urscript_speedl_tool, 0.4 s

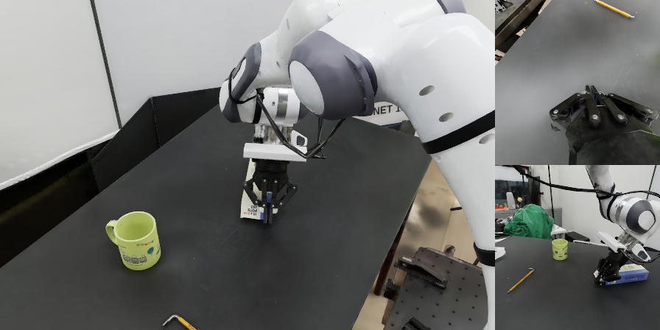R 48 726 705, -6 83 -55, -100 -1 10, 8. Camera 751, 0 63 78, 100 0 0

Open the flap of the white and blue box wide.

speedl(in_tool([0.000, -0.002, 0.000, 0.00, 0.00, 0.00]), a=5)
rq_move(233)
